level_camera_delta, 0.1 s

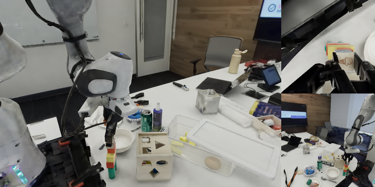R -123 461 518, -19 98 0, 2 1 100, 29. Camera 636, 0 44 90, 100 1 0

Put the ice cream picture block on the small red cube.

R500500500500500500477
